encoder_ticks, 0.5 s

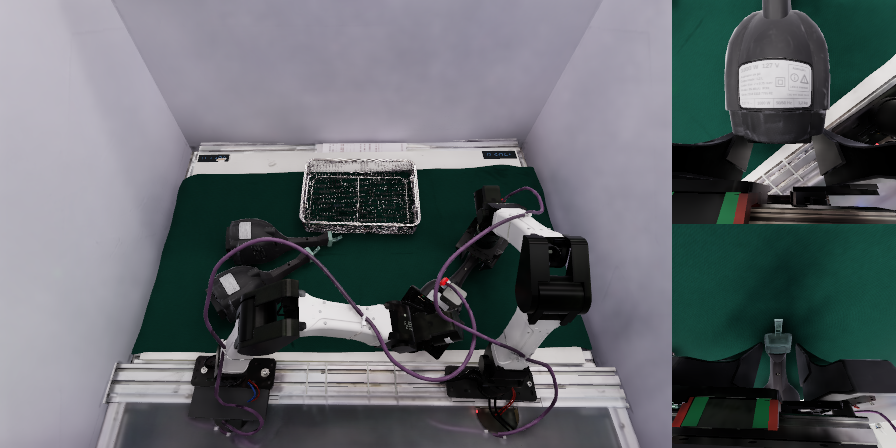R joints 0 101 62 -40 9 36, 320 -312 20, 18 -17 -97, -60 -80 2, 54. L joints -83 115 82 -27 -27 -36, 114 -150 58, 51 -39 -77, -63 -78 -2, 86. Camera -172 13 964, 54 6 -84, 5 -100 -4
2052,3203,2752,1598,2156,2459,54,1104,3360,2986,1739,1739,1633,86

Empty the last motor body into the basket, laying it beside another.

2050,3204,2756,1604,2156,2464,51,1104,3360,2986,1739,1739,1633,82
